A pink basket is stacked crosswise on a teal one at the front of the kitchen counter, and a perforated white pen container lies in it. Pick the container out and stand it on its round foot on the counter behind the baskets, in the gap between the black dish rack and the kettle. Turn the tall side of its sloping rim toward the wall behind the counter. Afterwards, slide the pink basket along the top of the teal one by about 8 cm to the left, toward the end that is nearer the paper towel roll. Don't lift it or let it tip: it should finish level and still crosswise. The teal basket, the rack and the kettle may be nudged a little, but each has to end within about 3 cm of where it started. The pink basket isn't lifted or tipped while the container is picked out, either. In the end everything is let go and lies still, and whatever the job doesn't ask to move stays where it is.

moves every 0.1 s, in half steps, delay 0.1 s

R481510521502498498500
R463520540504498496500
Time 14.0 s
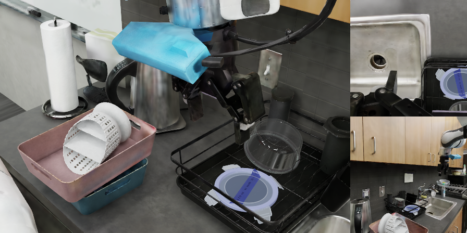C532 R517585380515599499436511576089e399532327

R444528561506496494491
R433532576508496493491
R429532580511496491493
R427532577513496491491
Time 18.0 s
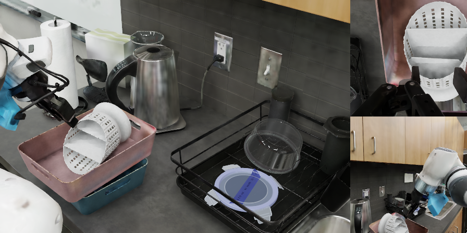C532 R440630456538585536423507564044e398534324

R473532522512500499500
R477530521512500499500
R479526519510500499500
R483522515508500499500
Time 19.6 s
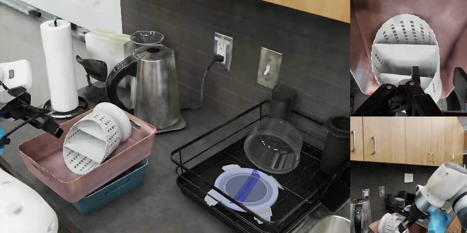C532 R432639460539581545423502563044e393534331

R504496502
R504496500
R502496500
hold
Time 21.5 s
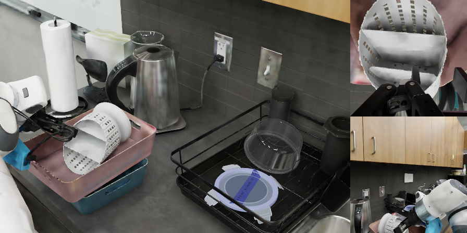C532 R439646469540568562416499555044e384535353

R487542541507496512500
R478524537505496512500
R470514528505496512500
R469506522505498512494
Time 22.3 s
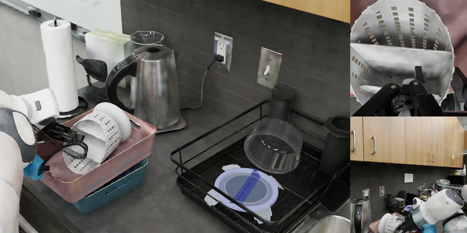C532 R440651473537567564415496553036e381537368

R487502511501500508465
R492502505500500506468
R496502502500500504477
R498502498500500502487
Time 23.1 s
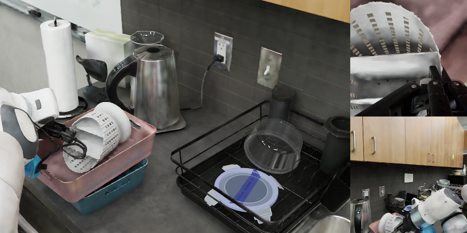C532 R438651475534568565416491553005e384536369

R524434500489492485495
R538420498479486477495
R548416497474482470495
R554422497470478468495
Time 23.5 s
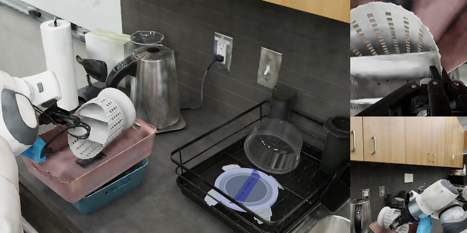C532 R442642476537568564414499551005e387532362

R556426500468478466495
R538450500476484474495
R520468499485490483495
R504484498491494489495
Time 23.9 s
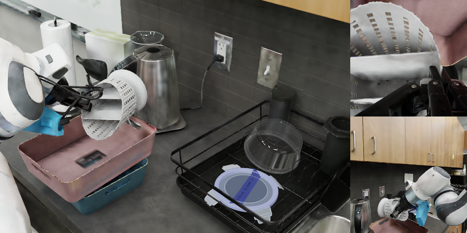C532 R450633477540570559411515542005e392529355

R500490494492496493495
R500492494494496494495
R500490496494498494495
R500492496496498496495
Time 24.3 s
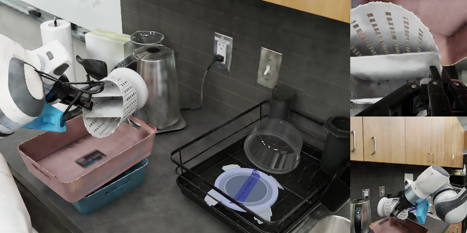C532 R450632477540571558410518540005e393528354

R500492498
R502492498
R504494498
R504496498
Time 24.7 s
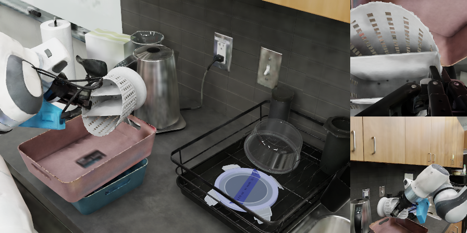C532 R450631477540571557410519539005e393528353

R504498498
hold
hold
hold
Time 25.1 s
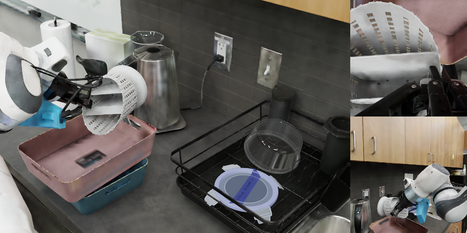C532 R450631477541571558410520539005e392529352

hold
R500502498491484485495
R500502498480466473495
R500502498463436448495
R502502498450416431495
R502502498443402420495
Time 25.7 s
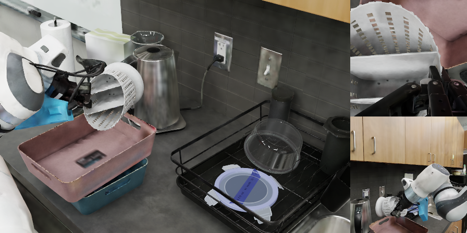C532 R450631476541571558409538518005e393528352

R502500500439396416495
R502500502443402420495
R500498504449408427495
R525488512460430443495
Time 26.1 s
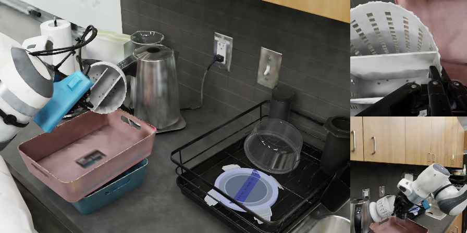C532 R450631475541571557443569456005e395527352

R555478518469448458495
R555480518480470475495
R567484524481474481495
R568490528481474483495
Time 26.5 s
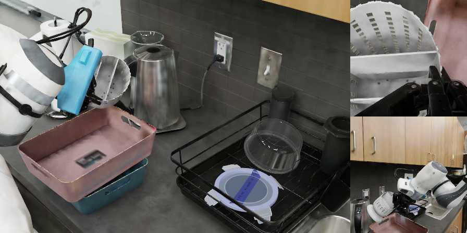C532 R457628476544569557467572438005e397526353

R562494530481476487495
R572494531481476487495
R576494529481474487495
R577496525481476489495
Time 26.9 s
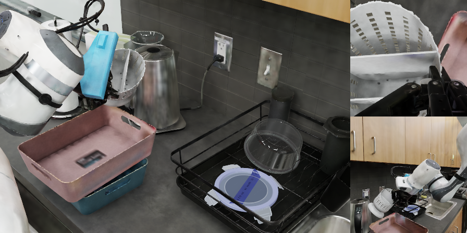C532 R469624478546570555484567428005e402523359

R583498519481476489495
R585502516481474489495
R585504514481474489495
R590508510481474489495
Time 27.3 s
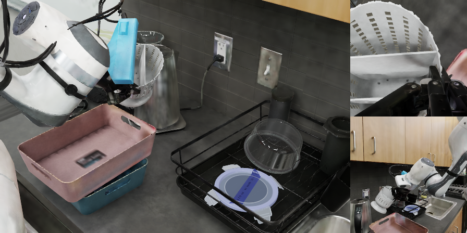C532 R481622479547570553497562421005e409521363

R590510508481474489495
R582512509483474491495e602482533
R583518511481472489495e608484535
R587524516477470488495
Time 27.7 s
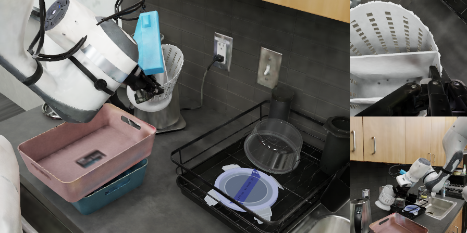C532 R494622477549571551512552415005e417519367

R571526517482476493495
R566536526480474493495e612496537
R566546530477470488495
R566556540473466486495
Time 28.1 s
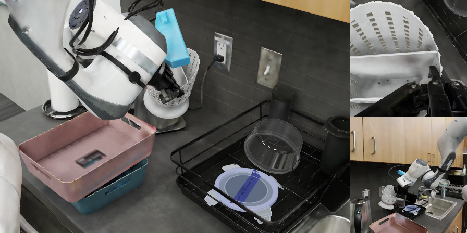C532 R507624477550573547528537412005e431517371

R563562552473464486495
R552574565475462488495
R541584575475462490495
R526572566484470497495
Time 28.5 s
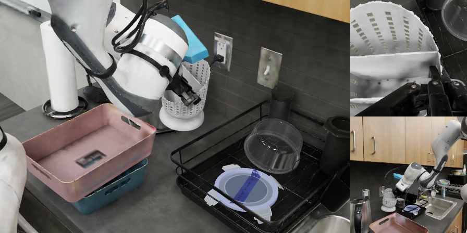C532 R516632481553574542546517413005e446519374

R516578569486474499495
R508584569488474499495
R503590570486474497495
R496592566490478499495
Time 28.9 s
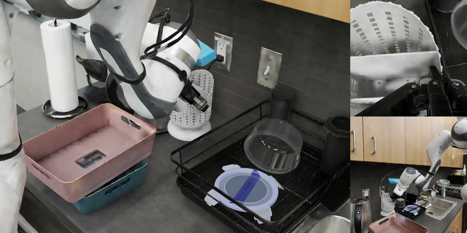C532 R520641487552575541556505418005e462523378

R494590558494482504495
R493582548496486506495
R496568538498490506495
R494558532500492506495
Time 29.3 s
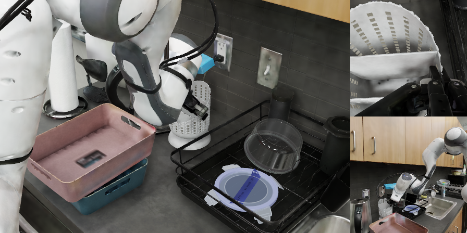C532 R520651492551576540562500421005e473529382

R492548526502494506495
R491542521504494506495
R491540517504496506495
R491532515506498506495
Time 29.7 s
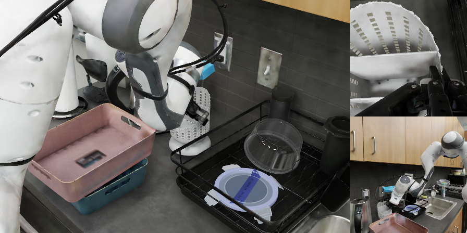C532 R521655494551576540564498423005e477532383

R489532515506500506495
R487532515505500508495
R487534515505500508495
R487530513507502508495
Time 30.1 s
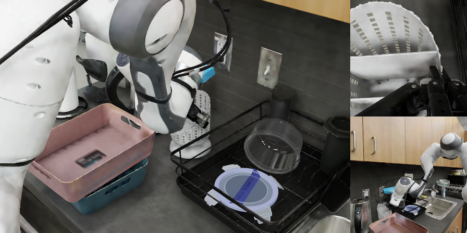C532 R521657494551577540564497424005e479534384

R487526513507502508495
R487522513507502508495
R487518513507502508495
R487518513507502508495
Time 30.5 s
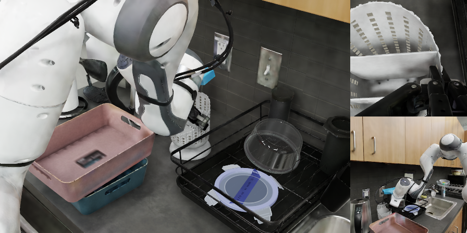C532 R521658494550577540564498423005e480534385

R487516511507502508495
R487516509506500506495
R492512507504500506495
R492508505
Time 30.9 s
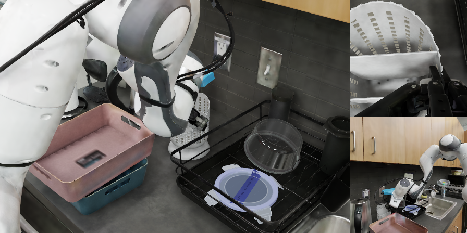C532 R521660495550576541564500423005e481535385

R492506503
R492506501
R492504499
R494504498
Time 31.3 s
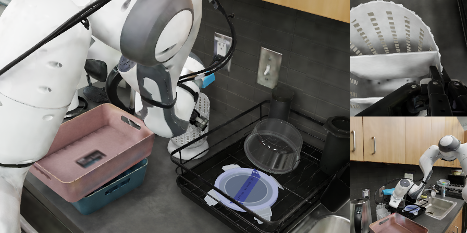C532 R520660496549577542563502423005e481536385

R494502498
R496502496
R496502496
R496502496
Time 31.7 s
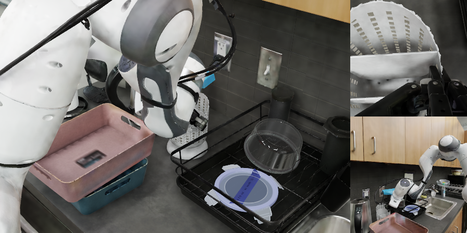C532 R520660496548577542564502423005e481536385

R498502496
R498502496
R498502496
R498502496
R498502496
R498502496
R498502496
R498502496
hold
R498500498500500500519
R498498498500500500519
R498498498500500500518
R506490502500500498509
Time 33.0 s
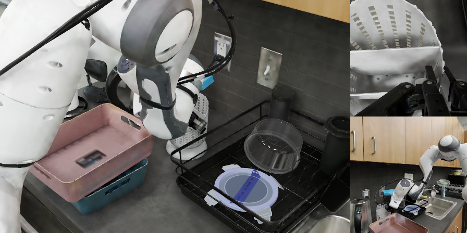C532 R518662495547578542564502423019e481536385

R506474500
R502464498
R491442487
R482422475
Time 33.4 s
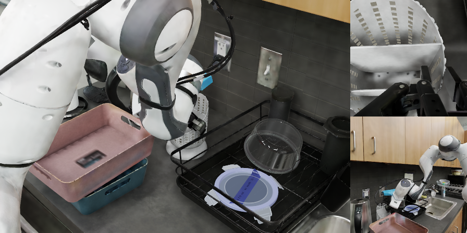C532 R518661495547578542565502424024e480535385

R467416452496502500500
R456418429494502502500
R455428417490502501500
R452442405488500503492
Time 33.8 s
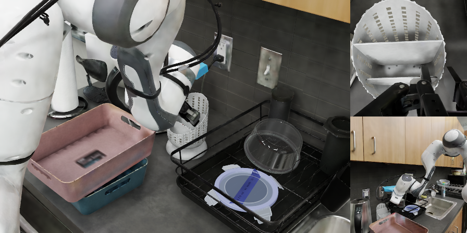C532 R512653493543580542566504425024e472529382

R450452399486500503492
R449460394484500505495
R465470416488500499500
R465476418488500499492
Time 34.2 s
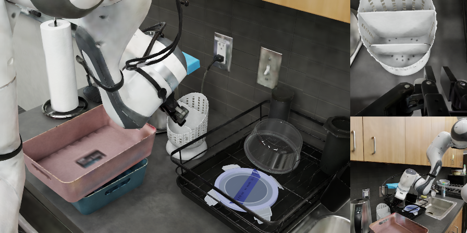C532 R504647483537584539567504426016e457522377

R476482434490500497492
R467486426488500501492
R455484419486498503500
R460484431490498501500
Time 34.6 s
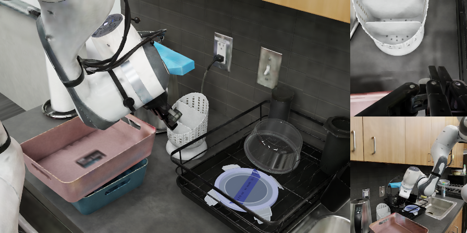C532 R499646474534588534567503426008e443518374

R451482425490496501492
R443484416488496503492
R434488408484496507494
R447492422486496505500
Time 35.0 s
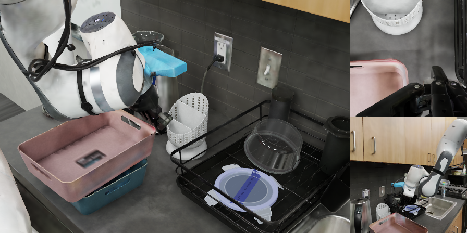C532 R493644467531590532569502428000e434517368

R441494424486496507500
R441496424483496509500
R439500422483496509500
R448500435486496507500e481506421
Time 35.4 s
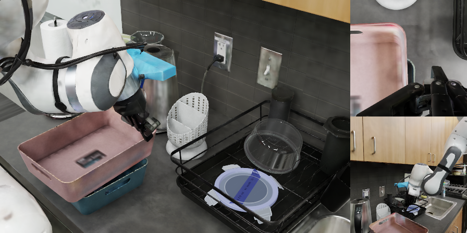C532 R485643459526592528570501429000e428517359

R454500441488498507500e489506425
R459502445488498507500
R465504452488498505500
R469504456488498503500
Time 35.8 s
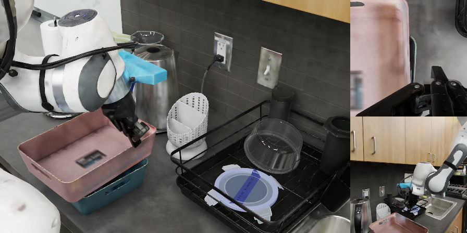C532 R479643452522594525572502430000e427517350

R473502460490498503500
R476502464492500503500e501506458
R478502467492500503500e505506458
R478502467492500503500
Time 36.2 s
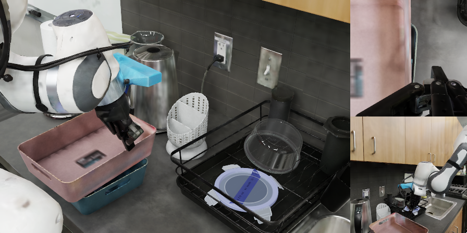C532 R476643450520595524572502431000e427517347

R480502465490500501500
R482502469490502501500
R488500471492502499500
R492500475492502499500
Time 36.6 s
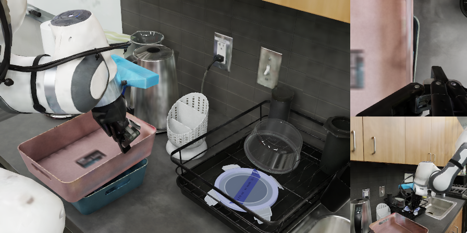C532 R474644449519596523573502432000e428518344

R493502478494502500500
R495502478494502500500
R495502480494502500500
R495500482494502498500
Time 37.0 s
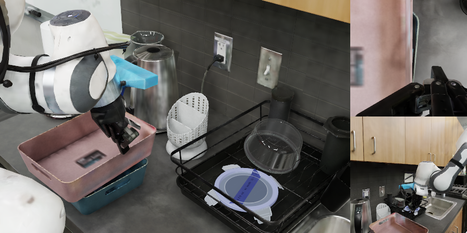C532 R473644447518596522573502432000e427518343

R497498488
R498498494
hold
hold
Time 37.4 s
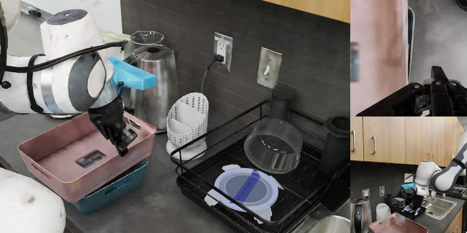C532 R473644445519596520573500431000e427518341

hold
hold
hold
hold
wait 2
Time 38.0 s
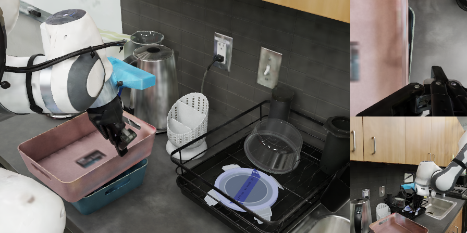C532 R473643445520596520573499431000e426518341

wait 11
R500498504
R500498504
R500520504
R500540504
R491558513
R483572521
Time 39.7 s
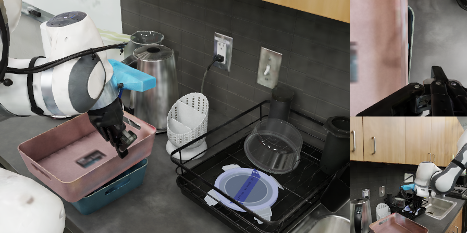C532 R473647446520596519573499431000e427518345

R468558532
R457542539
R453520549
R452506557
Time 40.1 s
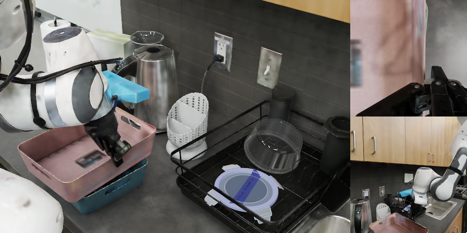C532 R469654449520596518573498431000e429516354

R452500559
R452500559
R452502555
R452502553
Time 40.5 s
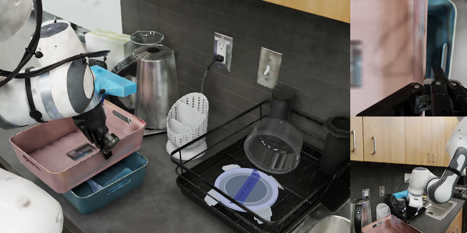C532 R460654458520596520573499431000e430516360

R461504544e520500535
R470502536e518500529
R487500517
R498498502
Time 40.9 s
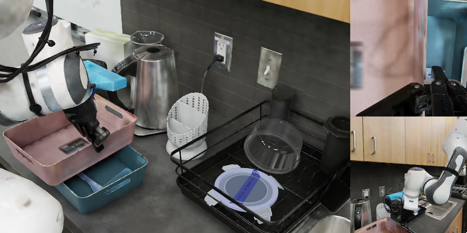C532 R456654463520596521573500431000e431516364

R515482483
R526466468
R528428464
R522392463
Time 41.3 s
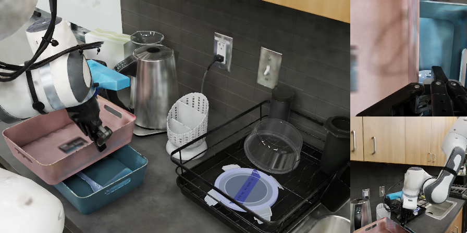C532 R459653462520596519572499430000e432516362

R510362467502498500540
R500346470502496500540
R494354472504496502540
R492368473502494504540
